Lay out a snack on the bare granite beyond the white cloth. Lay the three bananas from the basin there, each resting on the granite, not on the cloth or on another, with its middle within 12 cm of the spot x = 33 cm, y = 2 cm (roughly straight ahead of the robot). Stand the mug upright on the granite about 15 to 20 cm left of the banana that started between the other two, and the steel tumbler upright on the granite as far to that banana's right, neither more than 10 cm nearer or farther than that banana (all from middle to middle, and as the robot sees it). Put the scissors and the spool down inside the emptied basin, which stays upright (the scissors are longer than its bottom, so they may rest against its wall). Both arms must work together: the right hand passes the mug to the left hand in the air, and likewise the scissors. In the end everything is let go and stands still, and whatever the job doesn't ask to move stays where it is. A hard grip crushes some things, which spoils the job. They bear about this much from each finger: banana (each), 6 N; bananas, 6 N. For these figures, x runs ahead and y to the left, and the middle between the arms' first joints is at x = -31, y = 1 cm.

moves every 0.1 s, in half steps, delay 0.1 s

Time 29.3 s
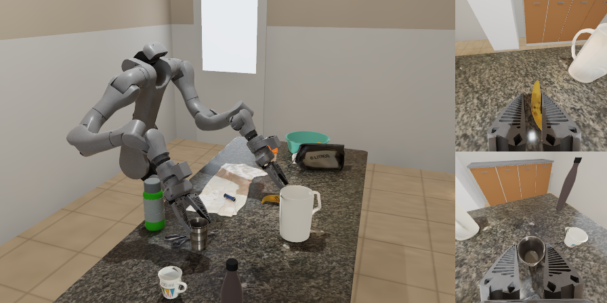C520 R478678548554569452432502427074e367634625 L561687654553579469452497412044e482639751

R543508551501486503500 L518478556490492493506
R548506557501486503500 L524484567491490496507e468534536
R550500554500488500500 L524486565489490498505e467530531
R552500555500488500500 L520486560489490498506
R552500552500486500500 L520484562489490498500
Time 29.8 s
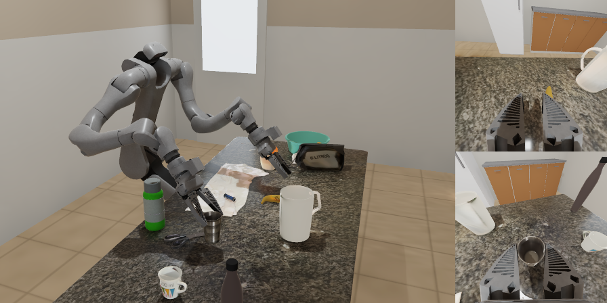C520 R489679561558569458440502420074e369633623 L567680668558573466459490409051e475646760

R552498552500486500500 L522482563491490499505
R550500554500488500500 L521480561492492497500
R550498554500488500500 L523476559492492497506
R552496552498488499500 L521476561491490499505e480512515
R553498551498486499500 L521472558489490498505e479512510
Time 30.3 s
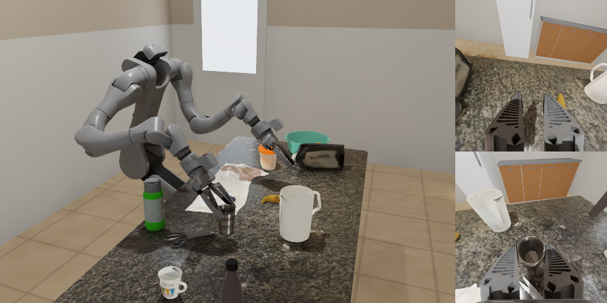C520 R502679574563570465450502414074e375633620 L574674684563569465467483407058e472649767

R553498551500486500500 L518468551489492498500
R552496548499488502500 L521474558491492499505
R550496547498488499500 L519480557491490499505
R550492547498488499500 L523486559492490497505
R551496549500488500500 L523488562492490497500
